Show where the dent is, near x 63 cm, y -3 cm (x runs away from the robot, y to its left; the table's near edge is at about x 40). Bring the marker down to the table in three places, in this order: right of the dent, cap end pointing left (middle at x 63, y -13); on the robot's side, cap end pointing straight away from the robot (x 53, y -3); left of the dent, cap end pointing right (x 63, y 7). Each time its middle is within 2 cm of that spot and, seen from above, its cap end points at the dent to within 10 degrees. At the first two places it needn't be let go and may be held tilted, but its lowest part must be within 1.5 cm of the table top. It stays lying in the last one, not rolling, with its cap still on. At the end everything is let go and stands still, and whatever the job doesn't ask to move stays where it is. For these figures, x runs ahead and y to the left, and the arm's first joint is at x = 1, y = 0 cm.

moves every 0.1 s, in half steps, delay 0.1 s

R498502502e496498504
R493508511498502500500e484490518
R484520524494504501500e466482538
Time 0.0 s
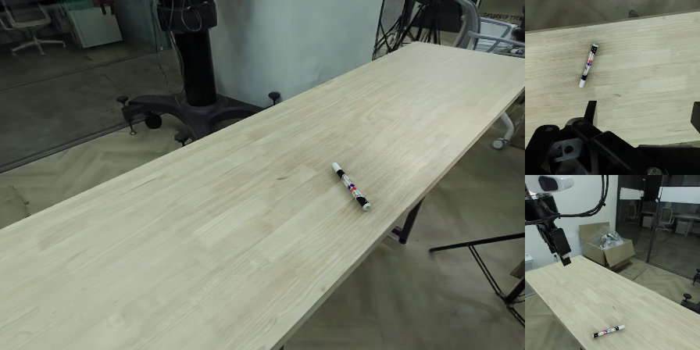C538 R544515330483597516418496443088e630412239

R472536541492508501500e441472567
R462552560488512499500e414464598
R454572579484514498500e389462626
R450594596482518498500e365466653
R449620608481520496500e349480673
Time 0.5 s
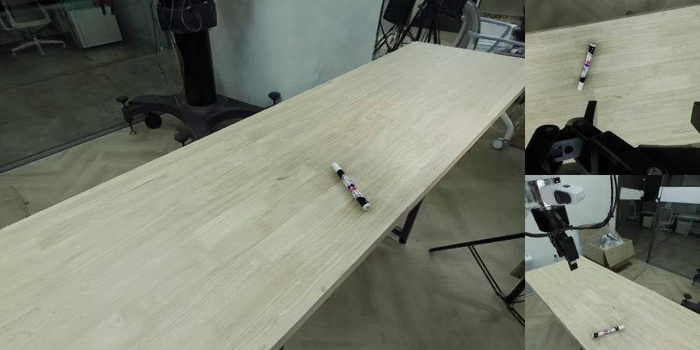C538 R540522337484598512415492447088e620409250

R456644615481522494500e339500688
R464666618483522492500e335524694
R474684617485524490500e338548696
R486696612487524489500e345572689
R499702605489524487500e356592680
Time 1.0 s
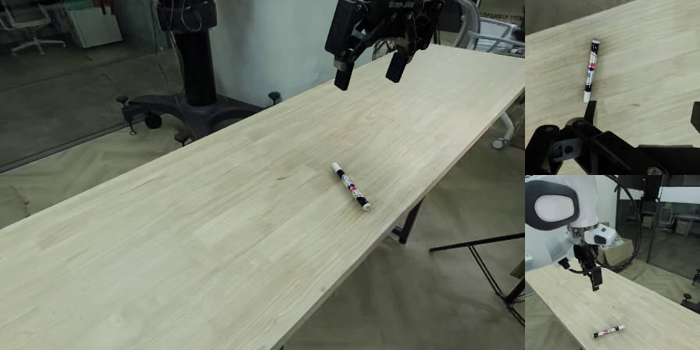C538 R536552355490599504408492462088e595413280

R510702593491522487500e370606664
R518694581493520489500e388614644
R523678568495518488500e406614622
R524654556497514490500e424606600
R521622546499512492500e444588576
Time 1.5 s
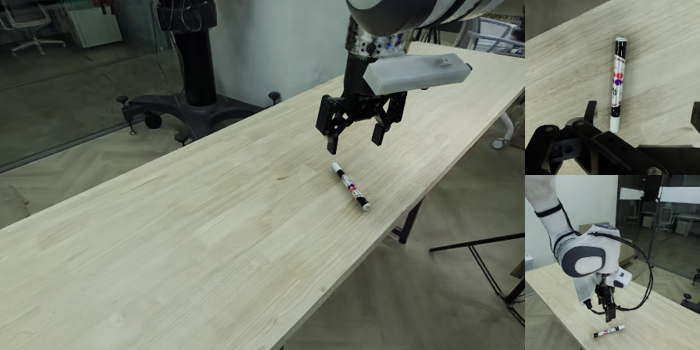C538 R542582364498600499404498471088e579426301

R512584537502508496500e461566552
R501546530502506498500e477540531
R494520523
R492506519
R496500517
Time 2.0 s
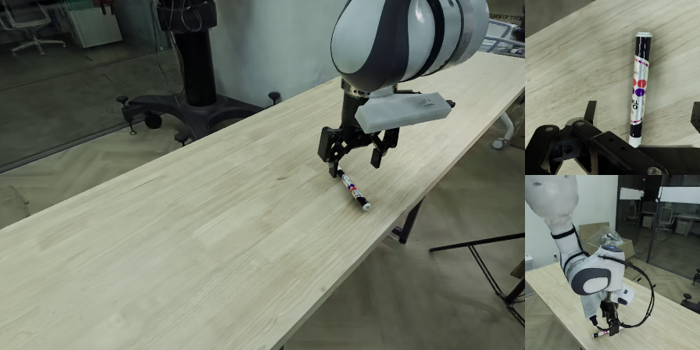C538 R544592367500600499404500473088e573435309

R497502512
R497502512
R499504510
R499504506
R500504504
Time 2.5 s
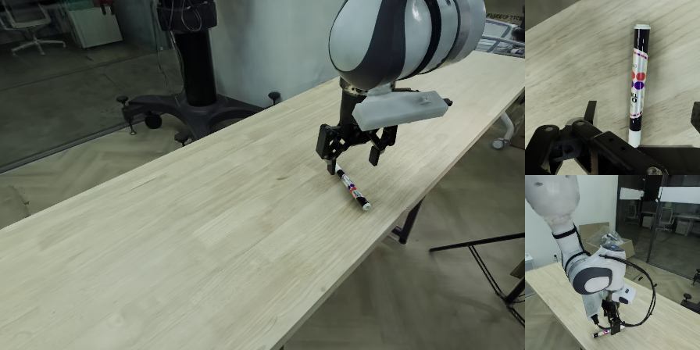C538 R543592369500600500403500475088e573435309

hold
hold
hold
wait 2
R502516496500500500491
R503532494500500500491
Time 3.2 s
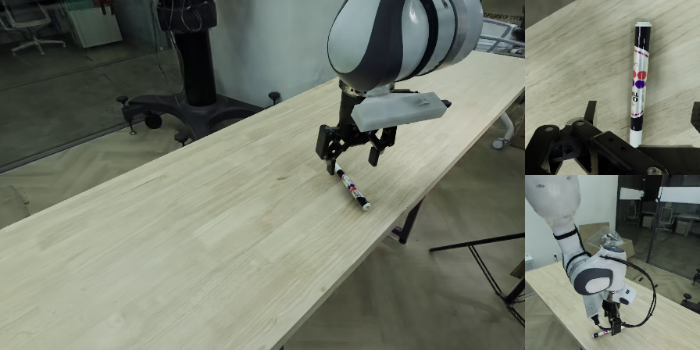C538 R543593369500600500403500475086e572436310

R501542494500500502484
R500546496500500502491
R496536498500498502483
R494524503500498502491
R492512503500498502483
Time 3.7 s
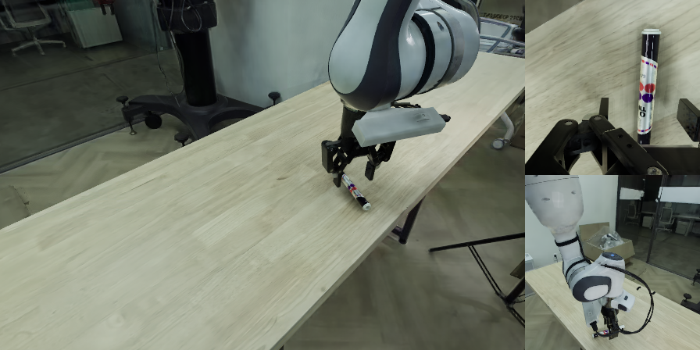C538 R545600368501600499403501476059e571439312

R490506503500498502490
R492502501500498504482
R492502499500498502490
R494502499500498502482
R494502499500498502489
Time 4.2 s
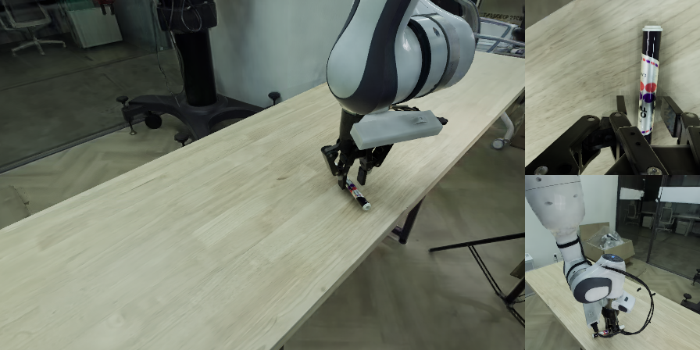C538 R544600368501600500403501476037e570440313

R494502499500498502480
R496502498500498502488
R500500500500498502473
R502500500500498500483
R500482502500492500484
